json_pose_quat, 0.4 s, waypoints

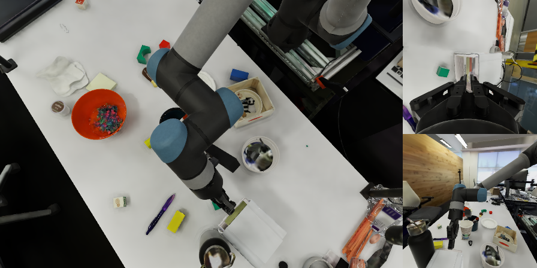R 592 349 137, -9 63 -77, -11 76 64, 10. Camera 646 306 806, -18 -22 -96, -79 61 0
{"arm": {"position": [0.592, 0.349, 0.137], "rotation": [0.023, 0.069, -0.938, -0.338], "gripper": 0.010}}

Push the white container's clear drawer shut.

{"arm": {"position": [0.591, 0.352, 0.149], "rotation": [0.024, 0.070, -0.938, -0.338]}}
